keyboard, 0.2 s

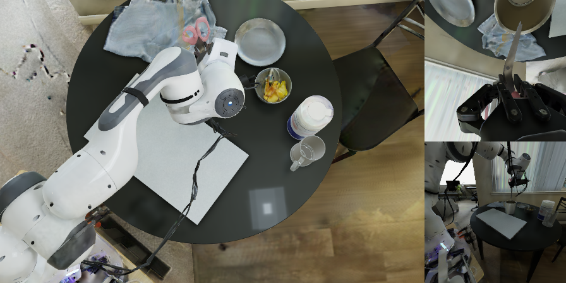R -32 986 478, -20 68 71, -88 19 -43, 27. Camera 1327, 0 98 19, 100 0 0

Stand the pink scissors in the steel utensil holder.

> f11 k1 x27
